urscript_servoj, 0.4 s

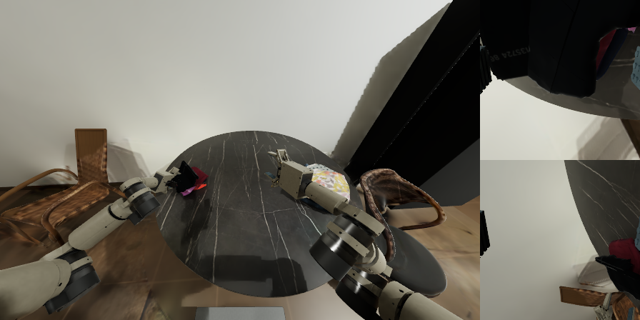R joints 154 -107 35 106 -11 -92 -39, 566 -111 321, 89 35 -30, -34 6 -94, 75. L joints -130 -80 138 -102 8 84 67, 682 353 109, 73 3 -69, -62 44 -64, 74. Base. Camera 167 -1 650, 79 0 -62, 0 -100 0
servoj([2.6937, -1.8740, 0.6154, 1.8426, -0.1992, -1.6083, -0.6883]) # right
rq_move(3) # right
servoj([-2.2746, -1.4026, 2.4164, -1.7765, 0.1402, 1.4673, 1.1627]) # left
rq_move(5) # left
set_base([0.000, 0.000, 0.0000])

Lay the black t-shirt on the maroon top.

rq_move(1) # right
servoj([-2.3912, -1.2879, 2.3671, -1.7351, -0.1139, 1.4621, 1.4400]) # left
rq_move(0) # left
set_base([0.000, 0.000, 0.0005])
